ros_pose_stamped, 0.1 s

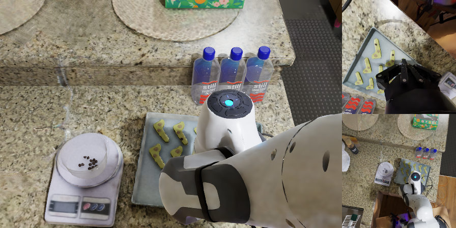R 385 -42 25, 1 -1 -100, -15 99 -1, 0. Camera 90 180 812, 55 -24 -80, -37 -93 2
pose: {position: {x: 0.3854, y: -0.0420, z: 0.0253}, orientation: {x: -0.078, y: 0.997, z: -0.004, w: 0.003}}
gripper: {position: 0.0000}

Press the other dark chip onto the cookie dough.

pose: {position: {x: 0.3834, y: -0.0416, z: 0.0301}, orientation: {x: -0.076, y: 0.997, z: -0.002, w: -0.002}}
